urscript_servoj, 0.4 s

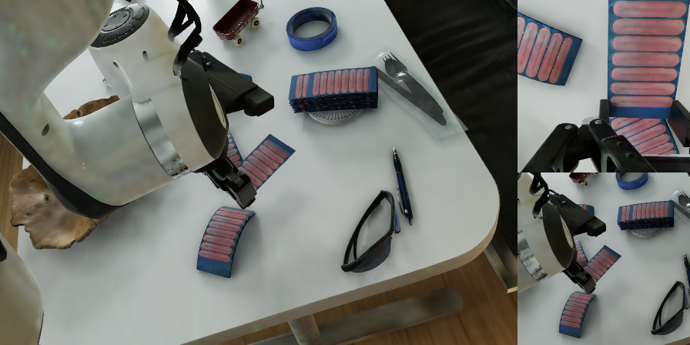R joints -5 10 13 -157 -22 171 -115, 398 75 65, 8 -4 -100, -60 -80 -2, 56. Camera -17 -219 717, 54 31 -78, 18 -95 -25
servoj([-0.0944, 0.1701, 0.2244, -2.7341, -0.3922, 2.9856, -2.0029])
rq_move(92)

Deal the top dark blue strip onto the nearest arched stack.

servoj([0.0108, 0.0749, 0.1138, -2.8862, -0.7654, 3.0847, -1.9022])
rq_move(126)
